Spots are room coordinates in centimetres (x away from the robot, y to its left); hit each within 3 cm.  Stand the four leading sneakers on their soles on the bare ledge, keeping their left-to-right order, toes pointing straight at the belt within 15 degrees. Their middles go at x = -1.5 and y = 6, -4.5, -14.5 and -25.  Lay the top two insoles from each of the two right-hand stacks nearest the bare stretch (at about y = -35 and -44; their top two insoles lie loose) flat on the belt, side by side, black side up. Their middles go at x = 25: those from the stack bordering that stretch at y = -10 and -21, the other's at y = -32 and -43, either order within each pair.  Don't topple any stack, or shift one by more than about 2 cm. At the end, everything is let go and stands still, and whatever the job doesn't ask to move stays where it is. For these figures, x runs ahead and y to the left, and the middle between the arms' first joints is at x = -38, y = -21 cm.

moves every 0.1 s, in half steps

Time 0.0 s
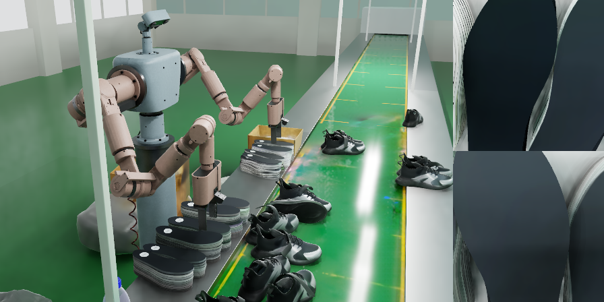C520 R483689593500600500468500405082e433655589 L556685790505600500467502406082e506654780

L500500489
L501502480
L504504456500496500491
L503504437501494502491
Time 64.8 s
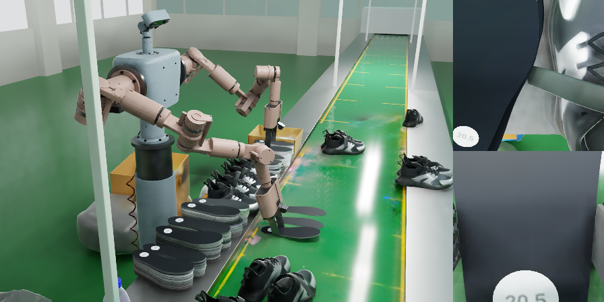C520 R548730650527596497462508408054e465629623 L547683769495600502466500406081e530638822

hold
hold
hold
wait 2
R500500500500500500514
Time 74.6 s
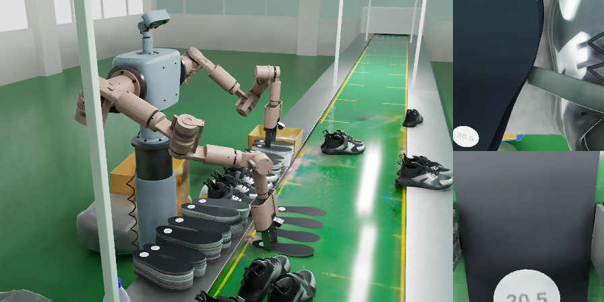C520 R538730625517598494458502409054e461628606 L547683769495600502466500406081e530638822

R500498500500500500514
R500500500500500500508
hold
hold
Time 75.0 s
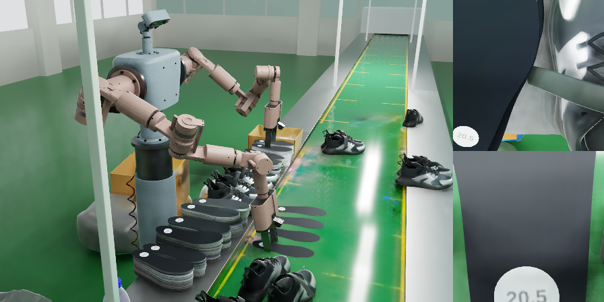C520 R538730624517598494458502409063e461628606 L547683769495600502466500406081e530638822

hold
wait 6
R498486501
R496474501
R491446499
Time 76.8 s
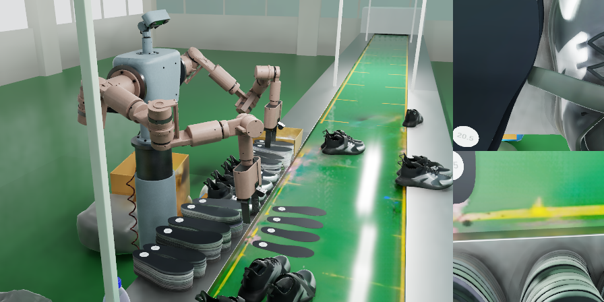C520 R518692610509600496461500408080e450611580 L547683769495600502466500406081e530638822

R481468477501500502500
R492486490
R497496497
hold
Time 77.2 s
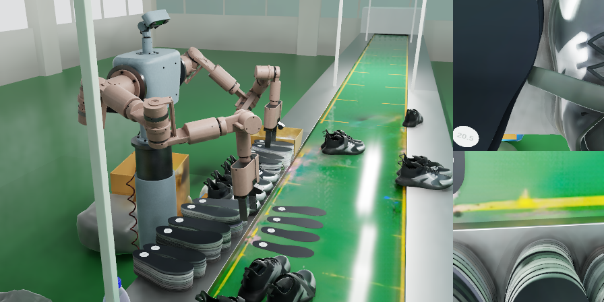C520 R517690608508600497462500408080e449610577 L547683769495600502466500406081e530638822

hold
hold
hold
hold
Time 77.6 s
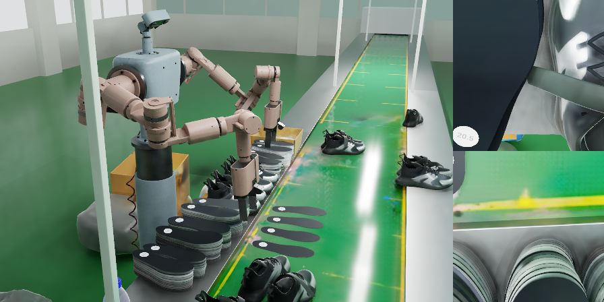C520 R517690608508600497462500408080e449610577 L547683769495600502466500406081e530638822

hold
hold
hold
hold
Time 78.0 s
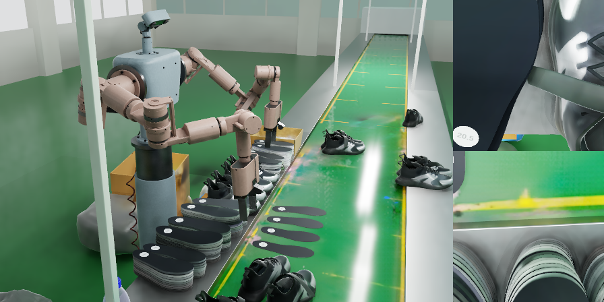C520 R517690608508600497462500408080e449610577 L547683769495600502466500406081e530638822

hold
hold
hold
hold
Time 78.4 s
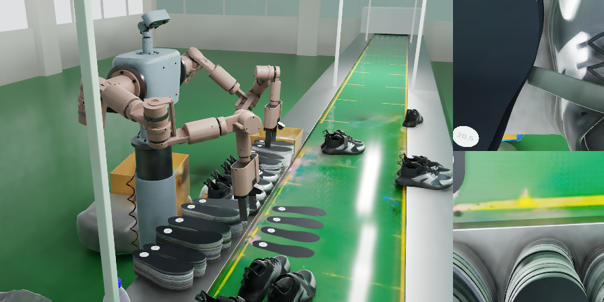C520 R517690608508600497462500408080e449610577 L547683769495600502466500406081e530638822

done
